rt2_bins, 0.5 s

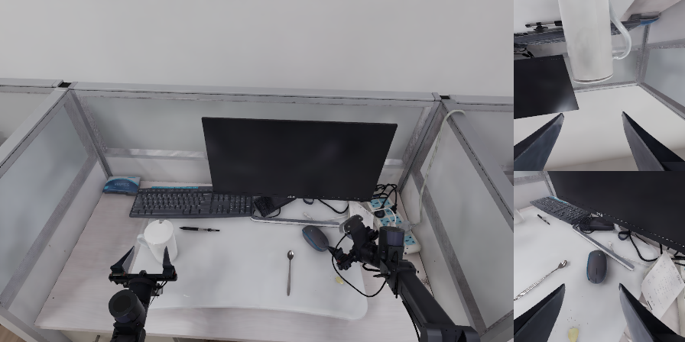R 452 -190 161, 61 60 -52, 70 -72 -1, 78. L 326 342 224, 99 12 2, -12 99 4, 88. Camera -114 0 1009, 70 7 -71, 11 -99 0

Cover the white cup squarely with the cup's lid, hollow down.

0 128 128 128 128 128 128 28 124 127 130 130 127 128 0
